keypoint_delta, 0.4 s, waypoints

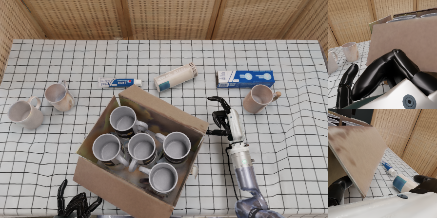R 143 717 265, -93 7 36, 32 -29 90, 91, tips -4 76 137, -10 152 142, -22 76 95, -35 84 77, -53 81 72. L -237 731 42, 12 14 98, 98 16 -14, 90, tips -1 70 136, 9 150 139, 20 79 90, 36 82 80, 49 81 62. Camera 864, 1 93 37, 100 -1 0

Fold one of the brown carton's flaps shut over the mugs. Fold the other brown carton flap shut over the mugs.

R506421536503523488496516502t500500500i500500500 L490451488504513497491509499t500500500i500500500m500500500
